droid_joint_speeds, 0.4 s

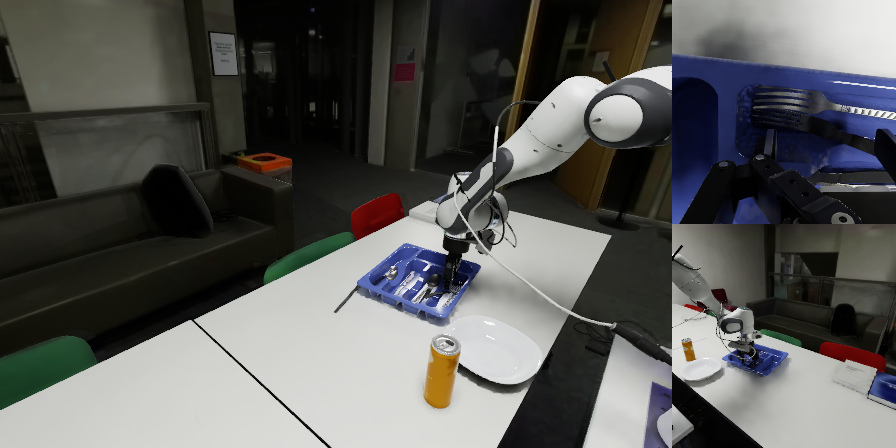R joints -2 34 -15 -115 16 147 -41, 570 -180 42, -1 0 -100, -23 97 1, 75. Camera 201 752 634, 62 -68 -39, -74 -68 1

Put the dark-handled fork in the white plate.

[0.09, -0.04, -0.07, -0.01, 0.05, -0.04, 0.64, 0.42]
